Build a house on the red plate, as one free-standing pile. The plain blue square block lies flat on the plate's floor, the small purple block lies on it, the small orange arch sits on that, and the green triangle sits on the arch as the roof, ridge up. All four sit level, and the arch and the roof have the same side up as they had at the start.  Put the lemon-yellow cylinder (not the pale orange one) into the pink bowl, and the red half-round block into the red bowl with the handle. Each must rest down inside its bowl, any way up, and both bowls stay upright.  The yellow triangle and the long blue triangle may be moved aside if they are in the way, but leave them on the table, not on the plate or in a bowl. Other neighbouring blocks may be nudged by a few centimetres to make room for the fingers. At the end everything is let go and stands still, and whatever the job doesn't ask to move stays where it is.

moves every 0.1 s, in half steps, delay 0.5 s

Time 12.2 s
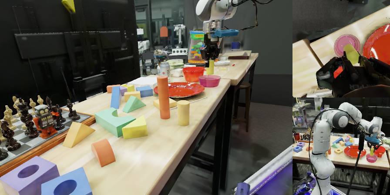C519 R581537482499600500414499448035e606430372

R502496493
R504496492
R502496490
R502496490
R501496492
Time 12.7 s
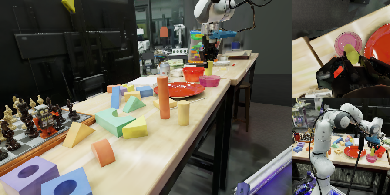C519 R580538485500600500415500447035e605431375

R500496494
R500496494
R502496496
hold
hold
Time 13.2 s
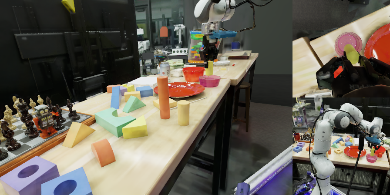C519 R580538484500600500415500447035e605431375

hold
R500504497
R500504497
hold
hold
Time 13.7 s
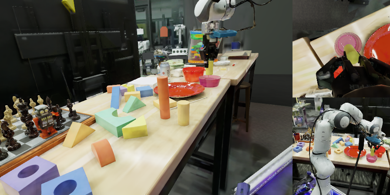C519 R580537484500600500415500447035e605431374

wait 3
R502510499
R505520496
R505538496
R504546502
R502550506
R501544510
R499542514
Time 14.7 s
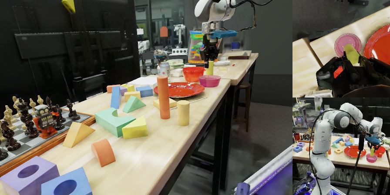C519 R581538483501600499415500447035e605431374

R499538517
R497536518
R497534518
R497528518
R497528518
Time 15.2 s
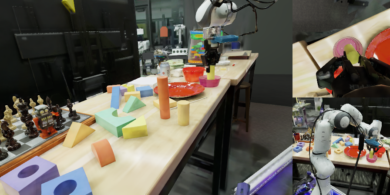C519 R581544481501600498415500447035e605431374

R498528520
R497524518
R497520518
R497516518
R497514518
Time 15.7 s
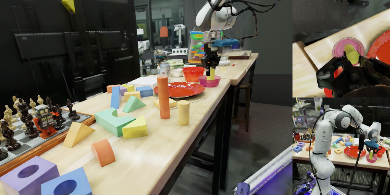C519 R582548480501600498415500447035e605431376

R497514518
R499514514
R499510511
R499504508
R501498507
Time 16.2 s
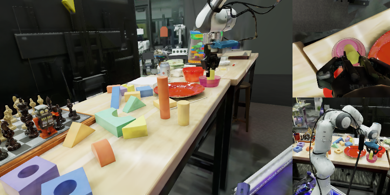C519 R581550481501600498415500447035e605432377

R501496507
R501494504
hold
hold
hold
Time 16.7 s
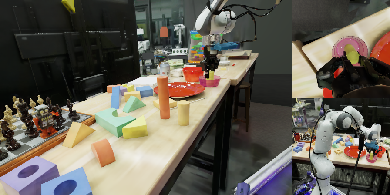C519 R581552482500600500415500447035e605433378

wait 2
R500500497500500500523
R500500497500500500523
R500498497500500500523
R500498497500500500516
R500482497500500500507
